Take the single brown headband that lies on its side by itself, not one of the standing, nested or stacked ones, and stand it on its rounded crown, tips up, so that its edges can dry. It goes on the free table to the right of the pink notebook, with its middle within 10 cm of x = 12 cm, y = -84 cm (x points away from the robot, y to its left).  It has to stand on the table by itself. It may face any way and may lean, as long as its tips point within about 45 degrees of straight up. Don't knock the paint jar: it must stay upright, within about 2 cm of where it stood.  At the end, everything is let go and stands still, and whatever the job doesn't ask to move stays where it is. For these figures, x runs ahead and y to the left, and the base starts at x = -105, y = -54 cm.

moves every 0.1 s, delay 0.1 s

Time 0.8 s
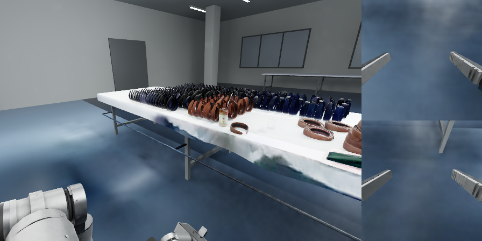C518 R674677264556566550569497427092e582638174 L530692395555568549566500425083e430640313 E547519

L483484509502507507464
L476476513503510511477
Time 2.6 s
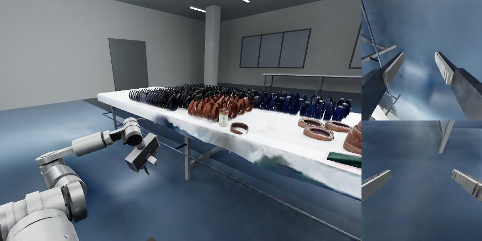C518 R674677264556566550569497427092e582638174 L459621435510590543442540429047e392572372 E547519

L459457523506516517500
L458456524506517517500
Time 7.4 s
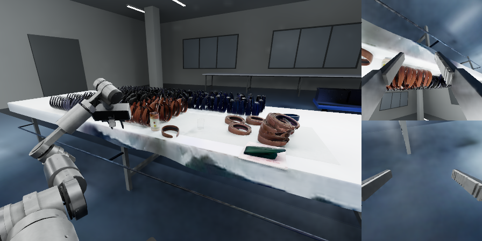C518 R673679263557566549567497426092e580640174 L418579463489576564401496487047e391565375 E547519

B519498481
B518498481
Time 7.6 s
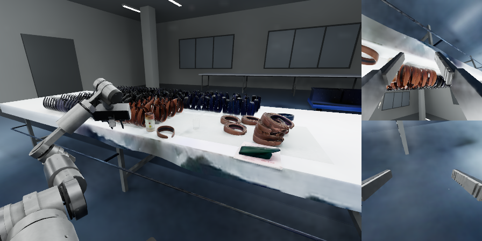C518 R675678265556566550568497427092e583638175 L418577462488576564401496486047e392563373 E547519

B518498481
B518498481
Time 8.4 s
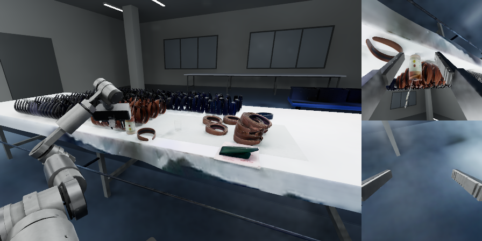C519 R677678266556566550569497427092e586639176 L418578462488576564401496485047e393564373 E547519

B518499482
B518498481
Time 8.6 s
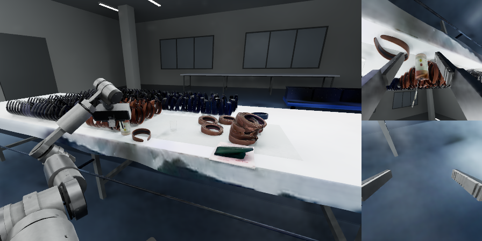C519 R676679265556566550569497427092e585640175 L418579461488576564401496486047e393565373 E547519

B519498481
B519498481
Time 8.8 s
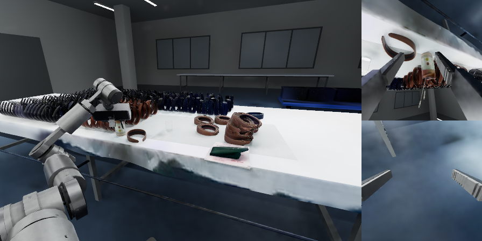C518 R676676267556566550569497427092e585637176 L417576462488576564401496485047e392562373 E547519

B519498481
B519498481
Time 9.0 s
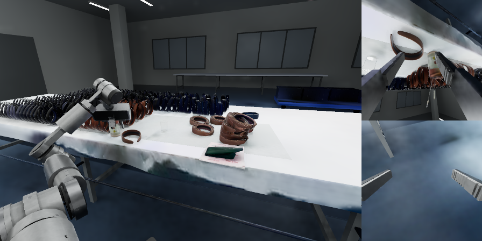C518 R675680262556566550568497427092e583641173 L418580460488576564401496486047e392566372 E547519

B519498481
B519499481
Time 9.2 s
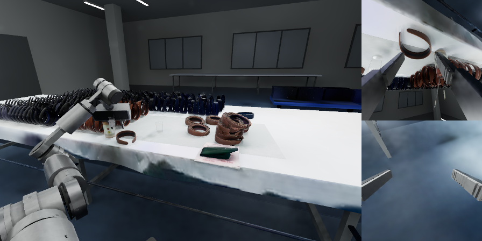C518 R675678267557566549568497427092e583639178 L419578466488576564401496487047e393564378 E547519

B519499481
B518499481
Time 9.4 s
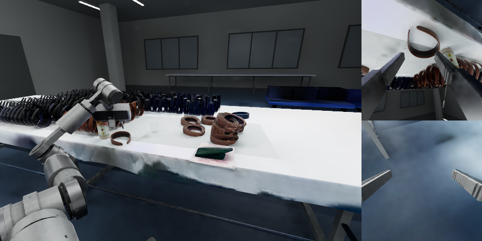C518 R674678263557566549568497426092e582638175 L418577462489576564401496487047e392563374 E547519

B518498481
B513499487
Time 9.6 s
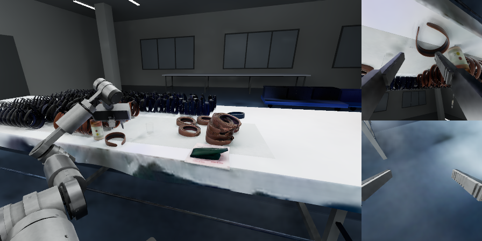C518 R678682263556566550568497427092e586642173 L420581460488576564401496486047e395567372 E547519

B509499492
hold
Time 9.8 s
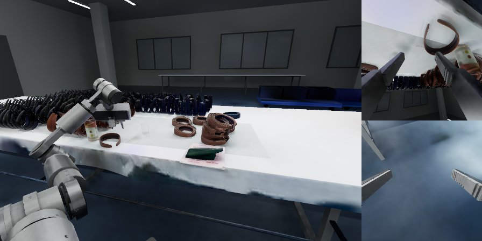C518 R673678267556566550568497427092e581638177 L416578463488576564401496486047e390563375 E547519

hold
hold
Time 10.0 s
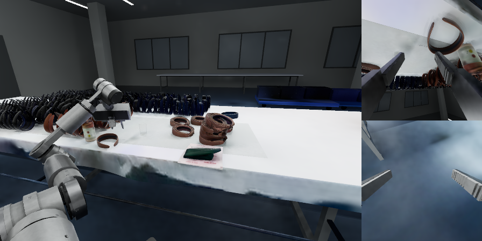C518 R673678267556566550569497427092e581638177 L415578463488576564401496486047e389563375 E547519

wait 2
L497504503500499500500
L495508506501498500500
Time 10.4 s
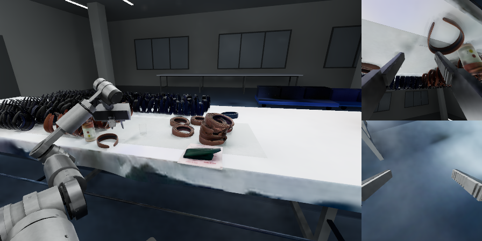C518 R673678267556566550569497427092e581638177 L415578463488576564401496485047e389563375 E547519

L490517514503494501500
L486527521504491501500
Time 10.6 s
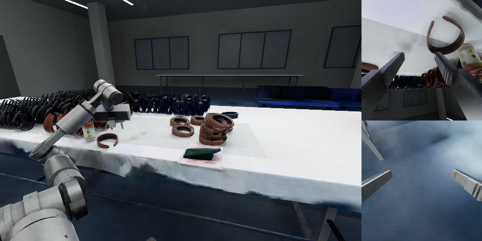C518 R673678267556566550569497427092e581638177 L413580465486575565402496483047e389565375 E547519

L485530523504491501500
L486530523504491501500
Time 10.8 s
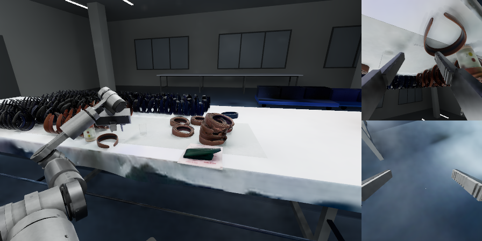C518 R673678267556566550569497427092e581638177 L410585470481573566403497476047e389568375 E547519

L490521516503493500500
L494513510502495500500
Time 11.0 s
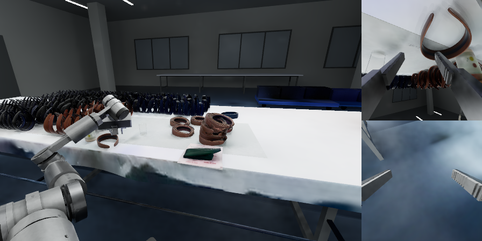C518 R673678267556566550569497427092e581638177 L408591475477571566405497470047e390569374 E547519

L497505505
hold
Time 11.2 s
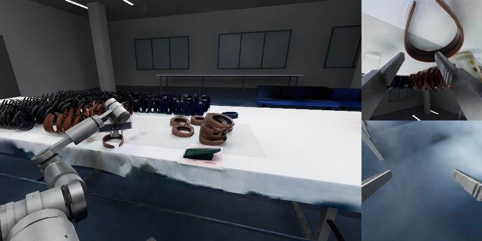C518 R673678267556566550569497427092e581638177 L407594476475570567406498467047e390570374 E547519

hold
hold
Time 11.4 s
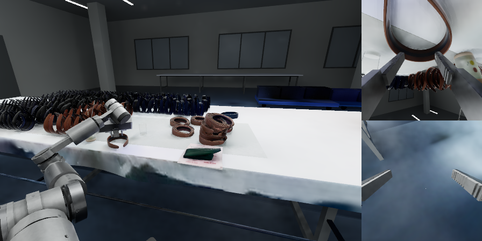C518 R673678267556566550569497427092e581638177 L407594477475570567406498466047e390570375 E547519

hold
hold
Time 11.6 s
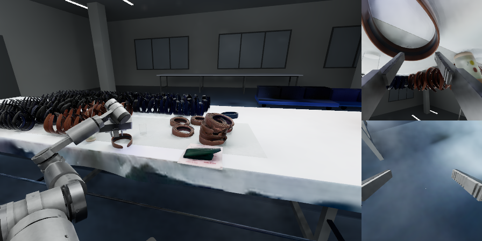C518 R673678267556566550569497427092e581638177 L407594477475570567406498466047e390570375 E547519

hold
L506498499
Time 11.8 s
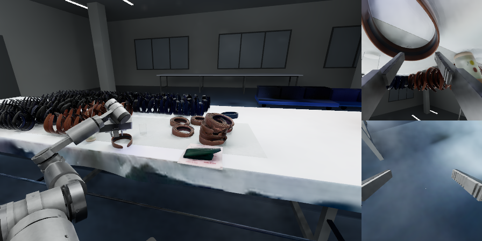C518 R673678267556566550569497427092e581638177 L407594477475570567406498466047e390569375 E547519

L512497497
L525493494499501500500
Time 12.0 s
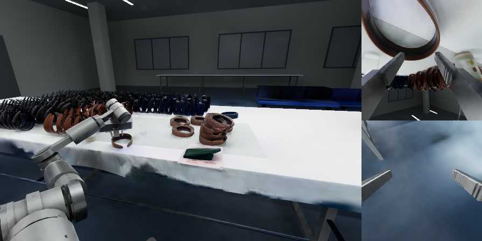C518 R673678267556566550569497427092e581638177 L408593476474570566406498466047e390568375 E547519

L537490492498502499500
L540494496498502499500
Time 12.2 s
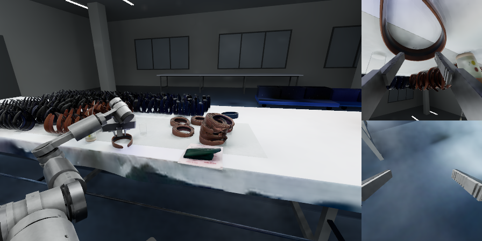C518 R673678267556566550569497427092e581638177 L414592475475571565406498466047e390562376 E547519

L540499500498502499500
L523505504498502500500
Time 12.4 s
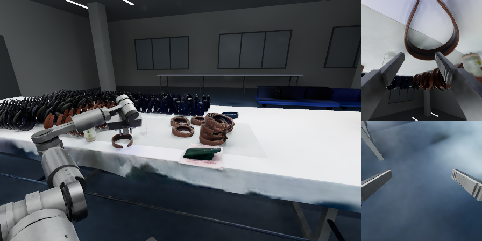C518 R673678267556566550569497427092e581638177 L423591474477572565405499468047e392552377 E547519

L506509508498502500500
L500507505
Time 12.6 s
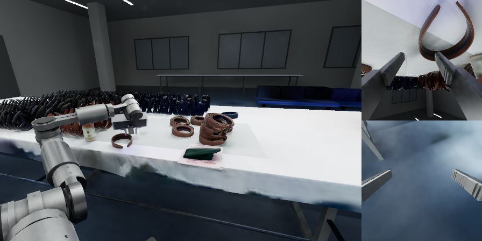C518 R673678267556566550569497427092e581638177 L427592475478573565405499470047e394544377 E547519

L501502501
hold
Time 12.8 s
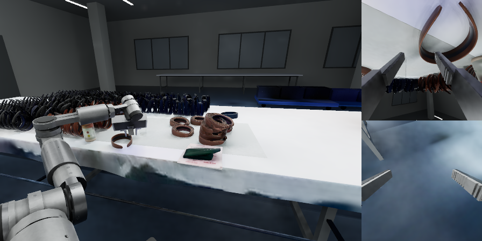C518 R673678267556566550569497427092e581638177 L427593476479574564405498470047e395544377 E547519

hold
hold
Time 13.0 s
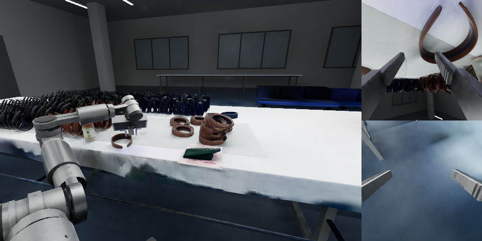C518 R673678267556566550569497427092e581638177 L427593476479574564405498470047e395543377 E547519

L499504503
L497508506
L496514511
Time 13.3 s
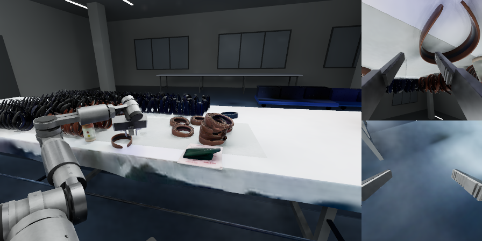C518 R673678267556566550569497427092e581638177 L427594477479574564405498470047e395543377 E547519

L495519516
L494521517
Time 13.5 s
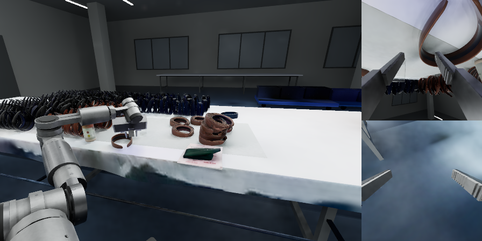C518 R673678267556566550569497427092e581638177 L426597480479574564405499470047e396543378 E547519

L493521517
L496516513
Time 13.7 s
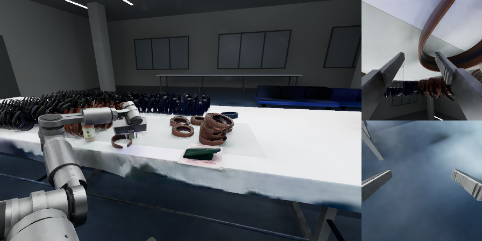C518 R673678267556566550569497427092e581638177 L425602484479574564405499470047e398542378 E547519

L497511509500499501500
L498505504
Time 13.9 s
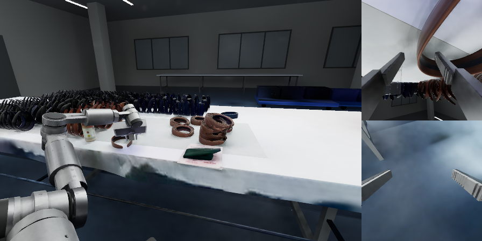C518 R673678267556566550569497427092e581638177 L424605486478574564405498470047e400541379 E547519

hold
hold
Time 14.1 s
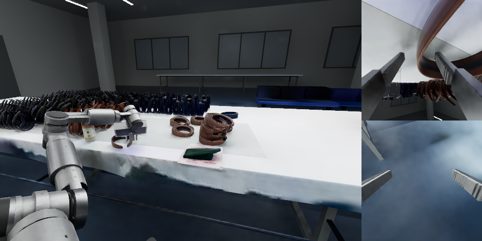C518 R673678267556566550569497427092e581638177 L423606487478574564405498469047e401541380 E547519

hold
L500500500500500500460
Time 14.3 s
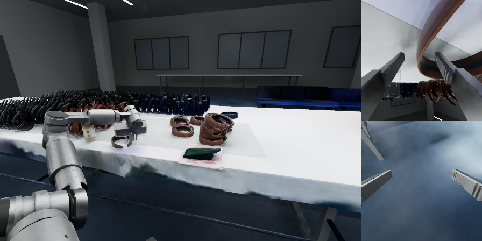C518 R673678267556566550569497427092e581638177 L423606487478574564405498469047e401541380 E547519

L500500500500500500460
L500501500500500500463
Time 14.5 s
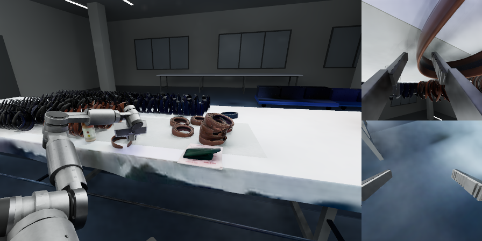C518 R673678267556566550569497427092e581638177 L423606487478574564405498469031e401541380 E547519

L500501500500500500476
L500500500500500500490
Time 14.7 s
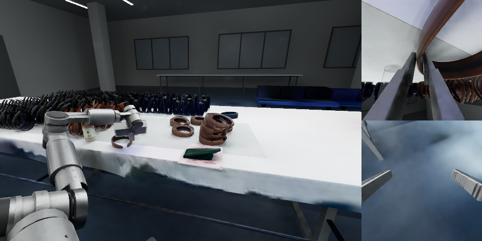C518 R673678267556566550569497427092e581638177 L423606487478574564405498469008e401541380 E547519

hold
hold
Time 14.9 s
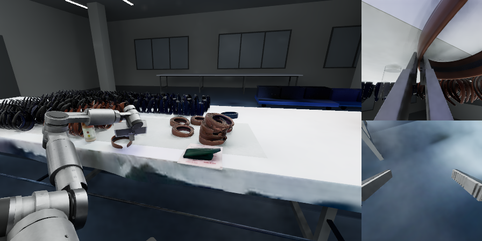C518 R673678267556566550569497427092e581638177 L423606487478574564405498469004e401541380 E547519

hold
L500495500
L500489500
L501476500
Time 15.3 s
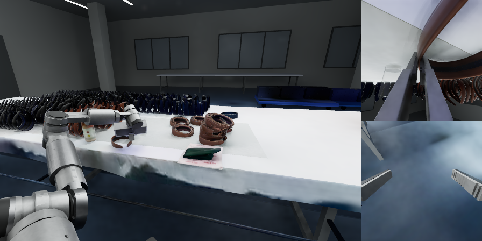C518 R673678267556566550569497427092e581638177 L424605487478574564405498470004e401540380 E547519

L501466500
L501463500
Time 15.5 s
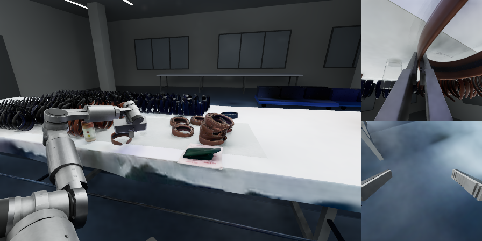C518 R673678267556566550569497427092e581638177 L424599487478574564405498470004e401538379 E547519

L501462499
L501472500
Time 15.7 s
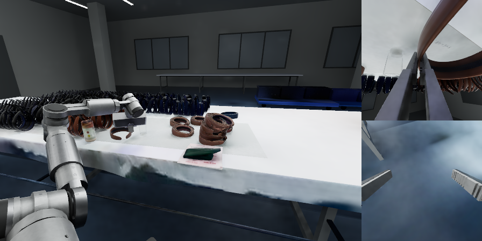C518 R673678267556566550569497427092e581638177 L424591487478574564405498470004e403534378 E547519

L501483500
L500493500
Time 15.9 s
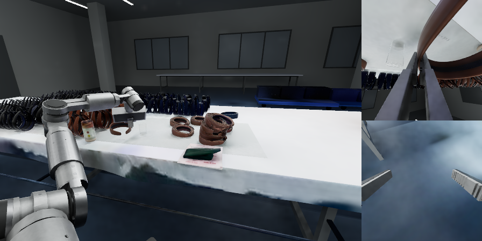C518 R673678267556566550569497427092e581638177 L424586487478574564405498470004e404531378 E547519

hold
hold
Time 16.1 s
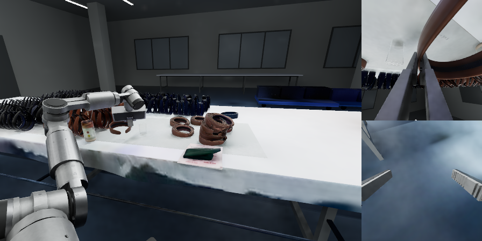C518 R673678267556566550569497427092e581638177 L424585487478574564405498469004e404531378 E547519

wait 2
L505498499500500499497
L511496498501499498497
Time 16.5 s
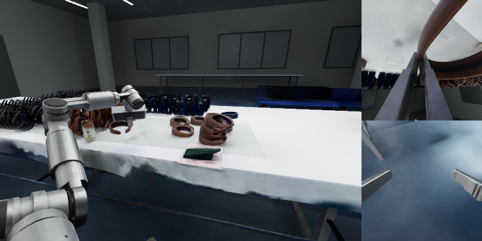C518 R673678267556566550569497427092e581638177 L424584487478574564405498469004e404530378 E547519

L522490493502496495497
L531485489503494492497
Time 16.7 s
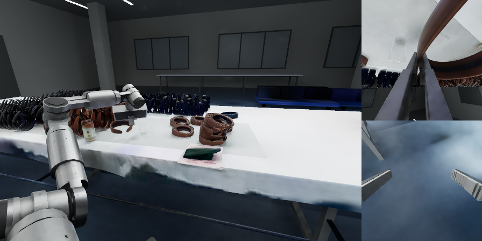C518 R673678267556566550569497427092e581638177 L427582486479573564406502467004e405529377 E547519

L543478485504491487497
L550474482505489483497
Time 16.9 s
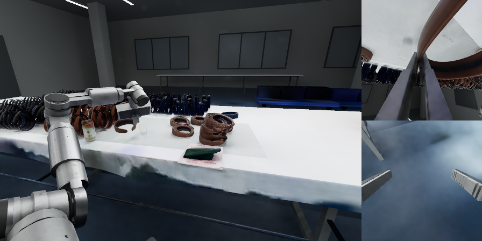C518 R673678267556566550569497427092e581638177 L434579483481573565408510461004e407526377 E547519

L552473480505488481497
L554473479505487479497
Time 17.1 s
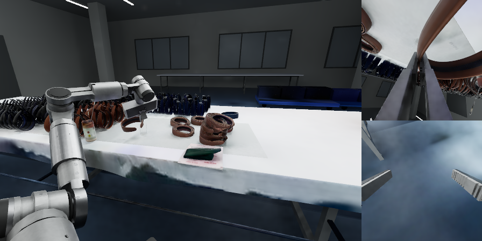C518 R673678267556566550569497427092e581638177 L445573479485573566415524454004e411522376 E547519

L555473479505486479497
L555472478504487480497
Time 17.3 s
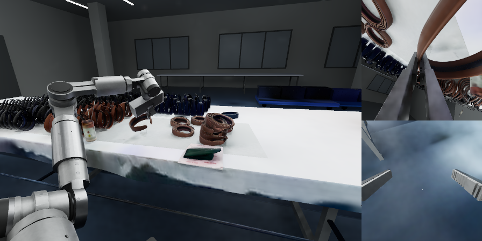C518 R673678267556566550569497427092e581638177 L457567475490573568426540446004e414518375 E547519

L555473477503487480497
L554474478503487479497
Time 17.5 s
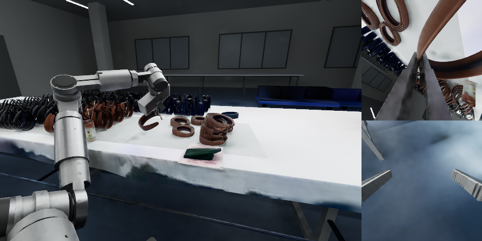C518 R673678267556566550569497427092e581638177 L469561470494572569438552440004e419513373 E547519

L555476478502486478497
L554477478502486477497
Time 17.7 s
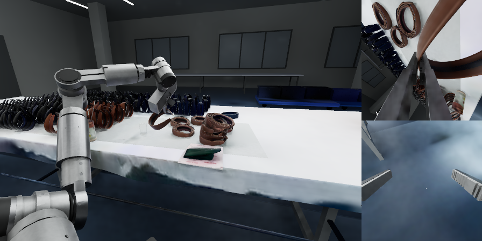C518 R673678267556566550569497427092e581638177 L481556465499572569454561436004e424509371 E547519

L557480477501485476497
L558482478501485475497
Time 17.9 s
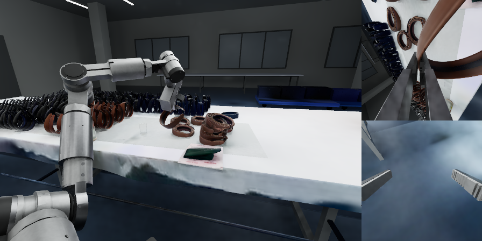C518 R673678267556566550569497427092e581638177 L492551460504571570474569432004e430506369 E547519

L560489479500485474497
L561493480499485474497
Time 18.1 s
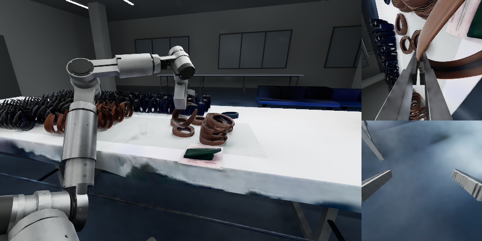C518 R673678267556566550569497427092e581638177 L505547455509570571497572430004e437504367 E547519

L562502482498486475497
L563508484497486475497
